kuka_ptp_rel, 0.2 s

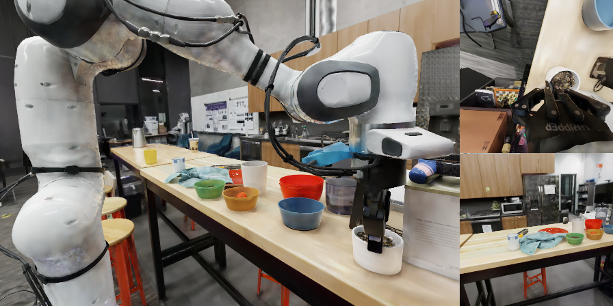R joints -34 2 -30 -119 2 122 33, 256 -496 59, 0 0 -100, 99 -12 0, 7. Camera -179 -478 294, 84 52 -16, 52 -85 -6

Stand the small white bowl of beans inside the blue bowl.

PTP_REL {A1 0.09, A2 -1.40, A3 0.07, A4 2.20, A5 -0.79, A6 -3.30, A7 0.58}
GRIP(0.2)
